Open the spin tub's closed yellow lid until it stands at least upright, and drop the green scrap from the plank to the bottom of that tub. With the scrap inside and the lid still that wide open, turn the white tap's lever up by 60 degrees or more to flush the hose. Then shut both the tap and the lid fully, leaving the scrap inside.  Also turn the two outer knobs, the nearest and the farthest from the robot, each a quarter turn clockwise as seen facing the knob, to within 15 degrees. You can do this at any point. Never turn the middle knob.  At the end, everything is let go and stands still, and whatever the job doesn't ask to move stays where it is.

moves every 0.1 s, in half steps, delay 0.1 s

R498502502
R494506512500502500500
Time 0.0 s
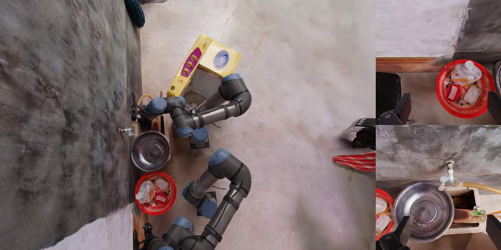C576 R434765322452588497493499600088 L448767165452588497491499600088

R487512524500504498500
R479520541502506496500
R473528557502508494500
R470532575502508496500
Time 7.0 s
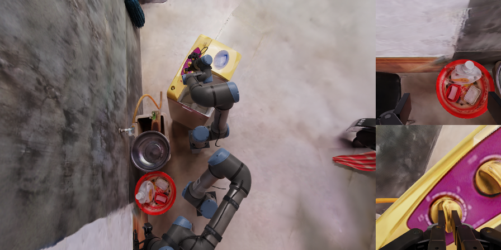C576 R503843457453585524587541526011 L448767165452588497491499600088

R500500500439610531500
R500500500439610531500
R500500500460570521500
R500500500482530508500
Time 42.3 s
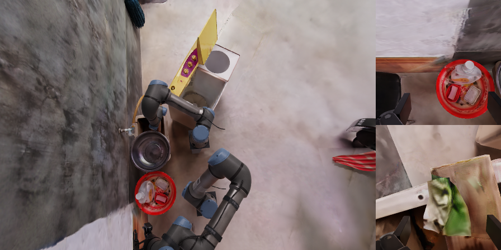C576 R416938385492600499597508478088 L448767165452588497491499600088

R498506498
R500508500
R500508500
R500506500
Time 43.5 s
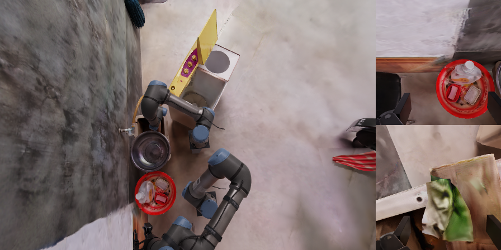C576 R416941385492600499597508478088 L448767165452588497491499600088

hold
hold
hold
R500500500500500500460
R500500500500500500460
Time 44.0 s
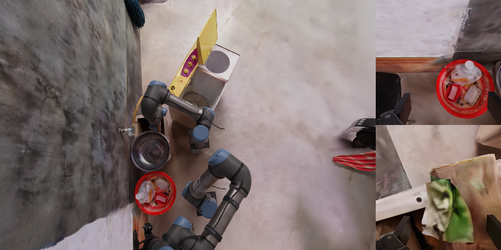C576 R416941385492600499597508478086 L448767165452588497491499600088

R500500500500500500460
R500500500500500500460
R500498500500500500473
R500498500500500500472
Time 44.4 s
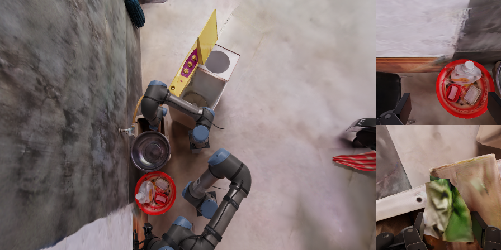C576 R416941385492600499597508478058 L448767165452588497491499600088

R500486500500500500472
R502474500
R502464500
R502464500
R502464500
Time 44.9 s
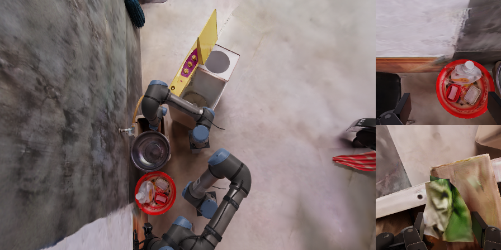C576 R417937385492600499597508478058 L448767165452588497491499600088

R502468502
R500480502
R500492502
hold
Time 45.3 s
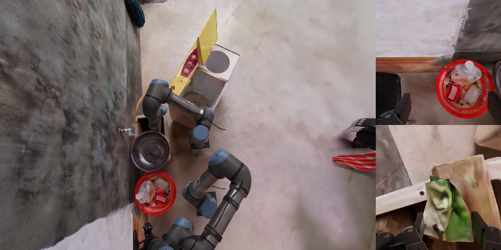C576 R417933385492600499597508478058 L448767165452588497491499600088

hold
R498492500
R498476500
R496450502
R498424502
R500400502
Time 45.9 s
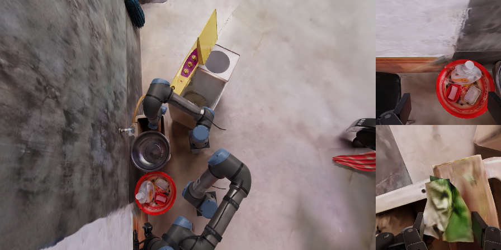C576 R416926385492600499597508478058 L448767165452588497491499600088

R506380500
R512362498
R524350493
R538344489
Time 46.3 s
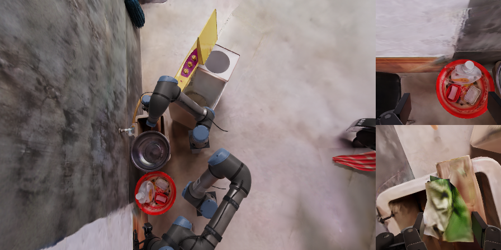C576 R419902385492600499597508478058 L448767165452588497491499600088

R552342483
R565342478
R579350474
R591358470500500502490
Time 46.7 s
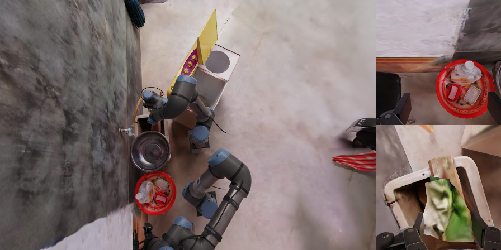C576 R430874381492600499597508478058 L448767165452588497491499600088

R601370466
R609384461
R613402459
R613420459
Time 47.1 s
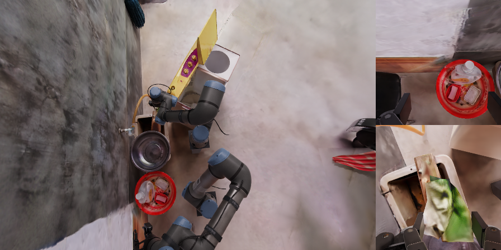C576 R449853375491600499597508478058 L448767165452588497491499600088

R611436459500498502490
R605450461
R599464464
R587476468
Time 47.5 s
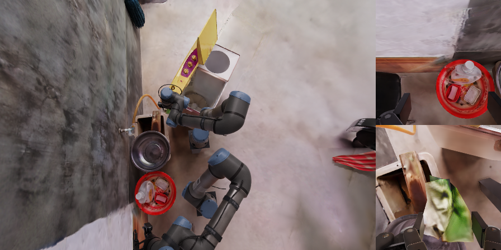C576 R468843368491600499597509479058 L448767165452588497491499600088

R573486472
R559492477
R544496483
R526498489
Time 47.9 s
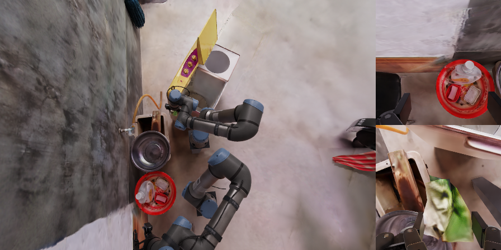C576 R480841363491600499597509479058 L448767165452588497491499600088

R512500496
R504500498
hold
hold
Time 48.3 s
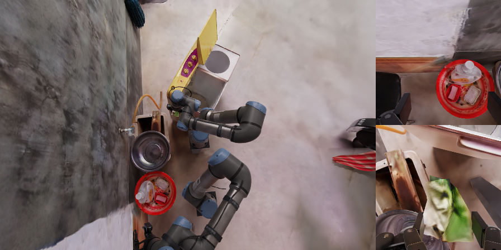C576 R481840363491600499597509479058 L448767165452588497491499600088

hold
R500498504498502502490
R502494516
R505486534498504502490
R507480554498506504490
R514474576498508506490
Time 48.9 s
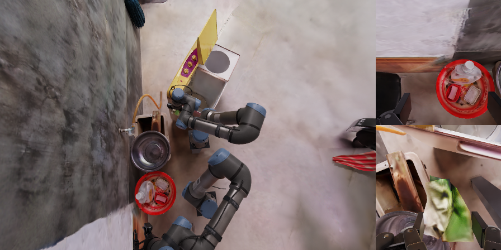C576 R482839368489599498597510476058 L448767165452588497491499600088

R524474595498510508490
R537472613498510508490
R553474627498512508490
R573476638500512510490
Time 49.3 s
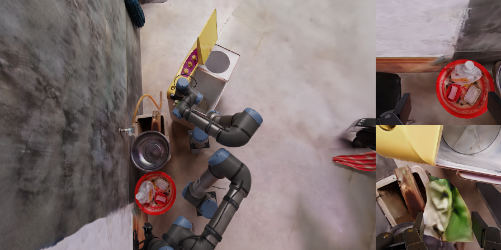C576 R488834387484599498594515470058 L448767165452588497491499600088

R596482644504512510490
R616486645506512512490
R635492639508514510490
R651498628508514510490
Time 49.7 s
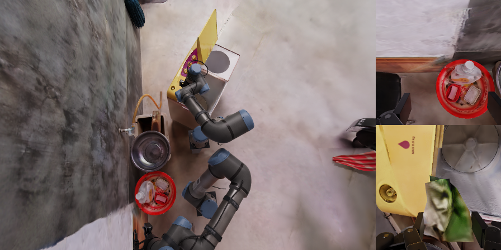C576 R508831413477597502590522463058 L448767165452588497491499600088

R661504610508512508490
R660506592510510508490
R652508572510510506490
R633508553510508504490
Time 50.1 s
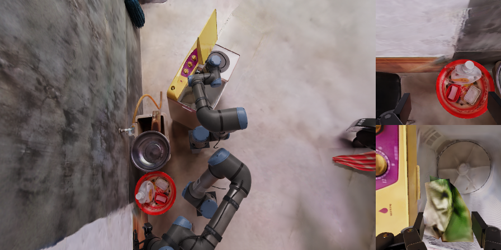C576 R536832430473596510586528458058 L448767165452588497491499600088

R605508535506506504490
R567506520
R530502509
R506500504
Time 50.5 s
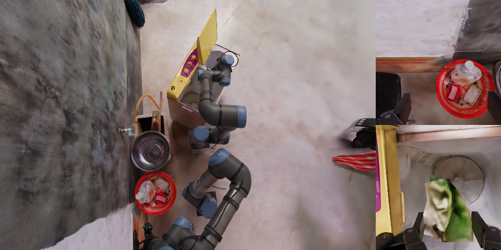C576 R551833435472595514585531457058 L448767165452588497491499600088

hold
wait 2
R504500512
R511502544
R524506587
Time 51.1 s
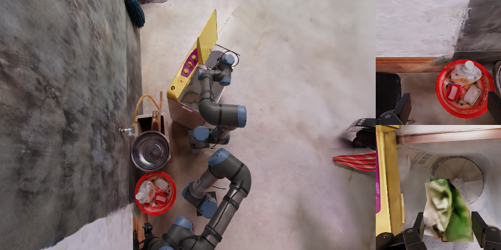C576 R551833438472595514585531457058 L448767165452588497491499600088

R537516629
R552530655
R562546671
R568564672
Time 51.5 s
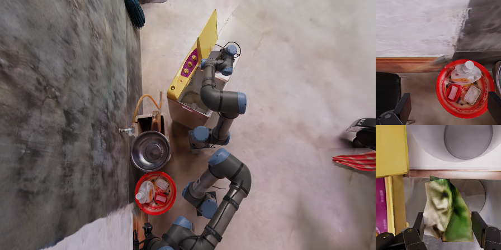C576 R559837464472595514585531457058 L448767165452588497491499600088

R572578666
R570588646
R563586621
R550576589
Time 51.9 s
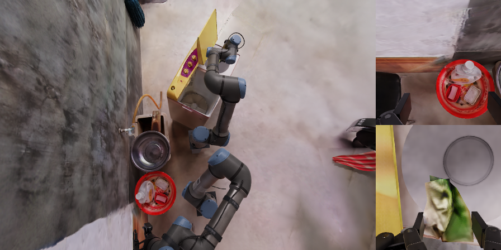C576 R572852491472595514585531457058 L448767165452588497491499600088

R533550553
R517526522
R504506504
hold
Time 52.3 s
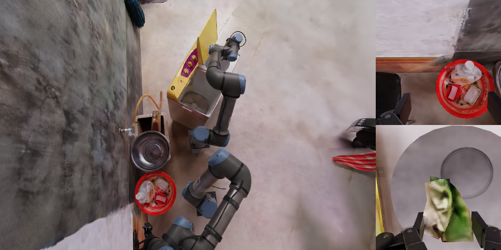C576 R576858498472595514585531457058 L448767165452588497491499600088

hold
hold
R500502500500500500530
R500500500500500500530
R500492500500500500530
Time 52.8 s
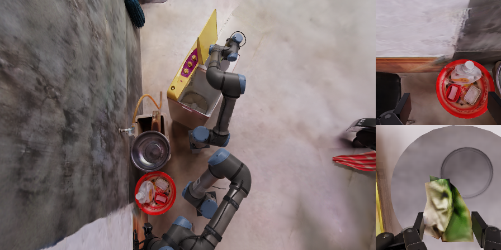C576 R576858498472595514585531457066 L448767165452588497491499600088

R500482500500500500522
R500482500500500500510
R502486502
R500494500
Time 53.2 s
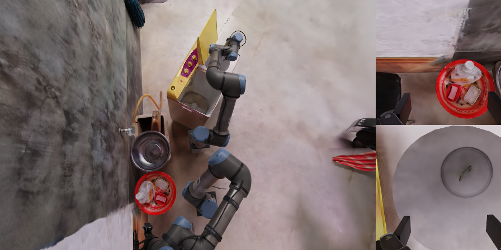C576 R576856498472595513585531457088 L448767165452588497491499600088

R500494502
R500496500
R500496500
hold
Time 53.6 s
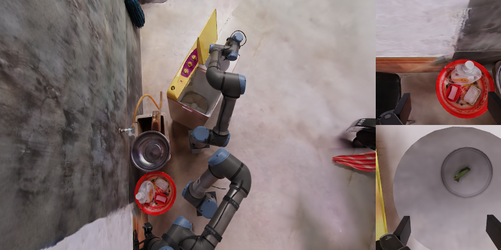C576 R576856498472595513585531457088 L448767165452588497491499600088

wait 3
L496502500
L486508502496506498500
L468516505492514498500
L448528513490522496500
L431536522486526496500
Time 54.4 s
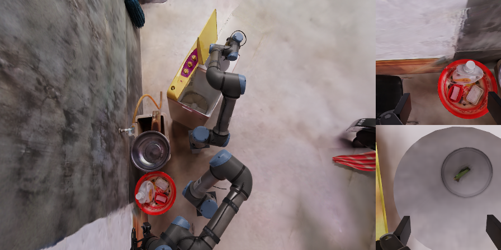C576 R576855498472595513585531457088 L443769166452588496498503600088

L413546536484532496500
L397556555480536498500
L386568579478542501500
L381576609474544503500
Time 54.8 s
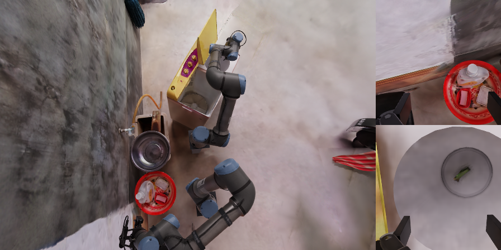C576 R576855498472595513585531457088 L425778175452588496519515597088

L383584639474548505500
L390592669474548507500
L407600696474550509500
L427604724474550513500
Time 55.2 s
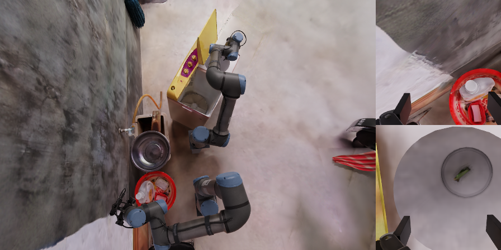C576 R576855498472595513585531457088 L405794203448585497546531583088

L456606743476550515500
L488606756478548517500
L520604758480548518500
L552602751484546520500
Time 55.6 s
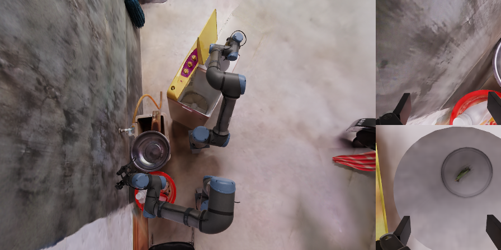C576 R576855498472595513585531457088 L401813249439579503564547560088

L578598736486542520500
L599590716490538518500
L613582689492536518500
L616572659494532516500
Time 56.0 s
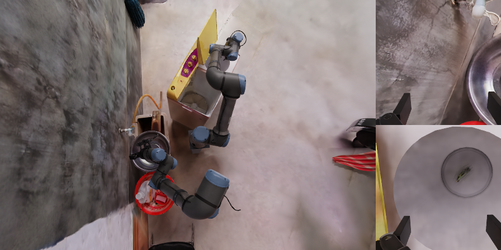C576 R576855498472595513585531457088 L417829289432571514570559540088

L611562629494528514500
L596550600496522510500
L576536570498516508500
L547522541500508506500
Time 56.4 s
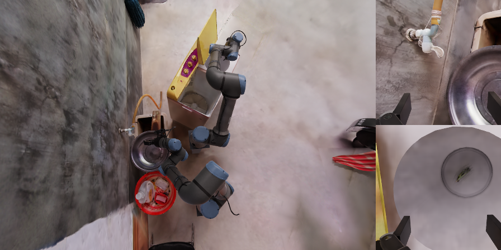C576 R576855498472595513585531457088 L434838309429566523570566527088

L522510517
L506504502
hold
hold
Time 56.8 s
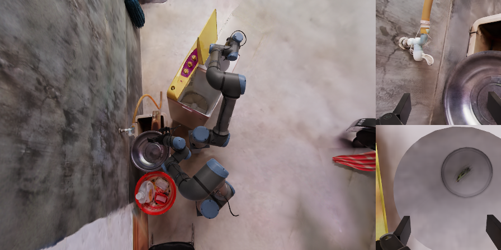C576 R576855498472595513585531457088 L437839311428565524570567527088

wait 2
L488502506500500502500
L458506521498500512500
L421512540497498526500
L391524551495496540500
L385540551493494546500
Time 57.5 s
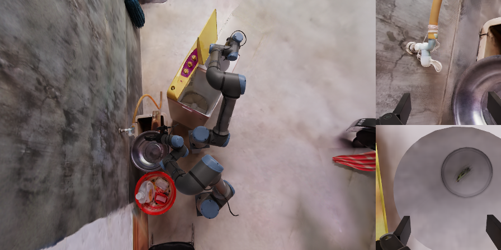C576 R576855498472595513585531457088 L425841317420555522560576527088

L393560539493490546500
L414572520493488544500
L438578504495486538500
L462574493495488530500
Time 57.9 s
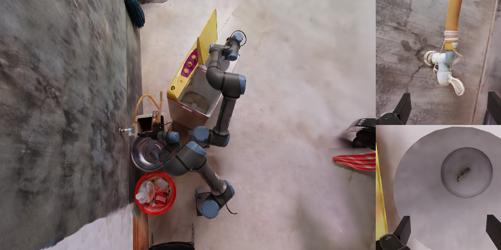C576 R576855498472595513585531457088 L409853321406531515534590526088

L480552492498490518500
L492526496498496508500
L498506500
hold
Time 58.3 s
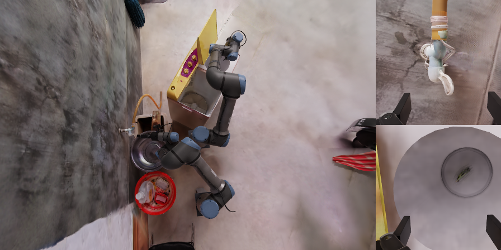C576 R576855498472595513585531457088 L406859320403524510526593526088

hold
hold
L490502500500500500460
L480504502500500500460
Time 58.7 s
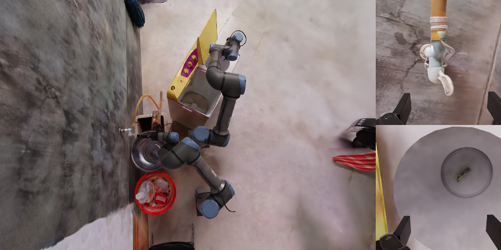C576 R576855498472595513585531457088 L406859320403524510526593526088

L470506503500500500460
L470508503500500500460
L470508503500500500474
L470510503500500500486
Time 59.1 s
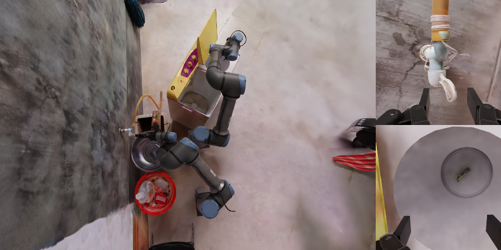C576 R576855498472595513585531457088 L401860321403524510526593527034

L470510503
L470510503
L482502502
L494494500
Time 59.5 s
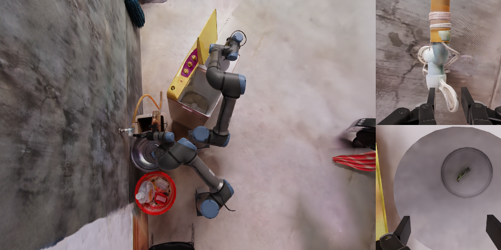C576 R576855498472595513585531457088 L396862321403524510526593527033

L502490498500502494500
L502486498502502488500
L500484496504504480500
L500480496503506478500
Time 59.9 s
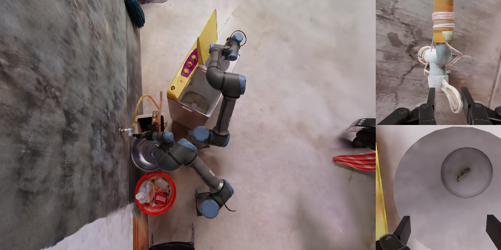C576 R576855498472595513585531457088 L396860321405530512532591527033

L496474494505508472500
L494474492505508468500
L490472490505508466500
L488474492505508466500
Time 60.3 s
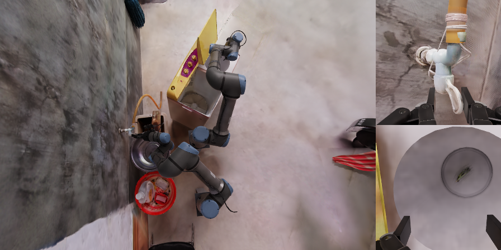C576 R576855498472595513585531457088 L395856320414547518550582527033

L486476492505508466500
L484478492505508466500
L484480492505508468500
L482482492505508468500
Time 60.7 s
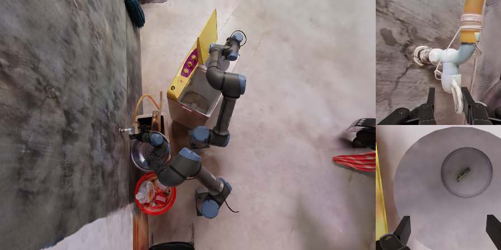C576 R576855498472595513585531457088 L393853318427564524568568526033

L486486496503504478500
L490490498504502486500
L494494500502502494500
L494492498502502492500
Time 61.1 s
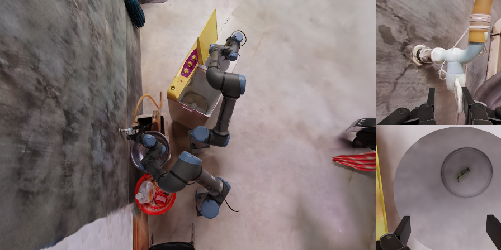C576 R576855498472595513585531457088 L391852318435572527576559526033

L494492498500502494500
L494494498
L496496500
L496496500
